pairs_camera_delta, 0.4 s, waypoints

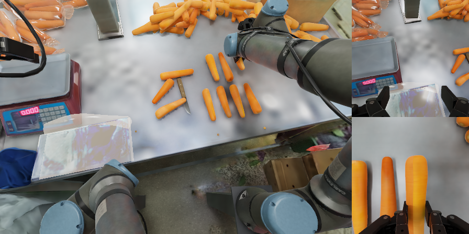R 323 -293 874, -4 24 97, 98 -17 8, 30. L -373 -136 406, -2 -9 100, 100 -2 2, 87. Camera 752, 0 -39 -92

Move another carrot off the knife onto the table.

R: position x=+8 y=+2 z=+4 rotation rx=+0.2 ry=-0.3 rz=-1.1 grip=-30 | L: grip=+1
